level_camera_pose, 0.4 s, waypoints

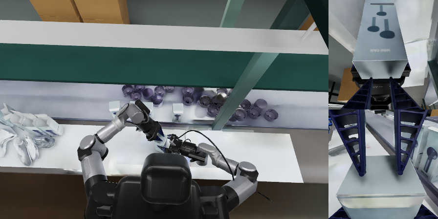R -11 1177 388, -90 25 37, 38 0 93, 68. L -1 1109 384, 49 85 -19, 37 0 93, 29. Camera 1304, 1 89 47, 100 -1 0
R497794347410525537538500593068 L500777346549585481537500593029

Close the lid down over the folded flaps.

R497794347410525537538500593064 L500777346550585481537499593029
